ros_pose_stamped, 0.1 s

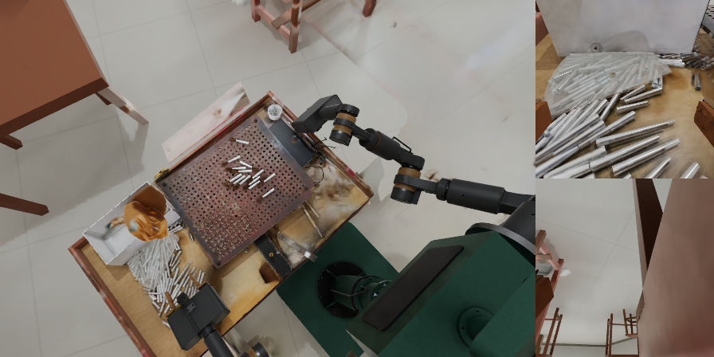R 614 -209 19, 51 3 -86, -4 100 1, 72. L 436 428 76, 93 1 -36, 0 -100 -3, 72. Camera 316 202 1016, 20 -17 -96, -65 -76 0
right_pose: {position: {x: 0.6145, y: -0.2089, z: 0.0192}, orientation: {x: -0.018, y: 0.965, z: 0.011, w: 0.262}}
right_gripper: {position: 0.0720}
left_pose: {position: {x: 0.4355, y: 0.4276, z: 0.0758}, orientation: {x: -0.824, y: 0.006, z: -0.566, w: 0.011}}
left_gripper: {position: 0.0720}

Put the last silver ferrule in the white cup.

right_pose: {position: {x: 0.6109, y: -0.2087, z: 0.0200}, orientation: {x: -0.021, y: 0.966, z: 0.008, w: 0.258}}
right_gripper: {position: 0.0711}
left_pose: {position: {x: 0.4363, y: 0.4270, z: 0.0778}, orientation: {x: -0.824, y: 0.006, z: -0.566, w: 0.011}}
